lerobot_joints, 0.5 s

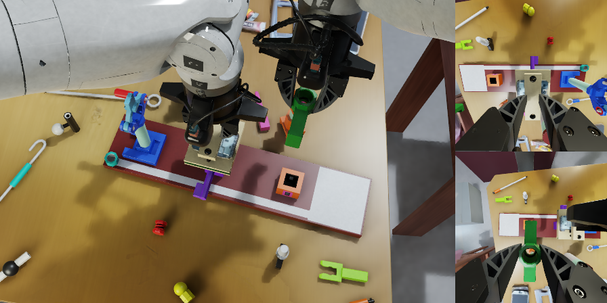R joints 24 -86 -50 -61 47 -46 73, 454 -31 222, -26 5 -97, 18 98 0, 32. L joints -13 -58 24 -94 6 -39 -66, 419 97 165, -1 -1 -100, 17 98 -1, 28. Camera 92 42 834, 40 4 -91, 11 -99 0
{"right_j1.pos": 23.7, "right_j2.pos": -86.4, "right_j3.pos": -49.9, "right_j4.pos": -60.6, "right_j5.pos": 46.7, "right_j6.pos": -46.3, "right_j7.pos": 72.7, "right_grip.pos": 35, "left_j1.pos": -12.9, "left_j2.pos": -58.4, "left_j3.pos": 24.0, "left_j4.pos": -94.4, "left_j5.pos": 5.5, "left_j6.pos": -39.1, "left_j7.pos": -66.0, "left_grip.pos": 31}

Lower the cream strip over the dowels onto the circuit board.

{"right_j1.pos": 23.7, "right_j2.pos": -86.4, "right_j3.pos": -49.9, "right_j4.pos": -60.6, "right_j5.pos": 46.7, "right_j6.pos": -46.3, "right_j7.pos": 72.7, "right_grip.pos": 0, "left_j1.pos": -12.2, "left_j2.pos": -58.4, "left_j3.pos": 24.2, "left_j4.pos": -94.3, "left_j5.pos": 6.5, "left_j6.pos": -38.8, "left_j7.pos": -65.5, "left_grip.pos": 0}
